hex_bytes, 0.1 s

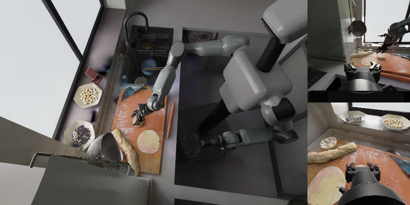R -158 1197 410, -54 83 -11, -21 -1 98, 67. L 197 1102 207, -96 28 -9, -9 0 100, 89. Camera 1468, 0 90 43, 100 0 0

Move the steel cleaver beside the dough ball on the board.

7CC8EF7A18357E17B53D8800800800800800800000
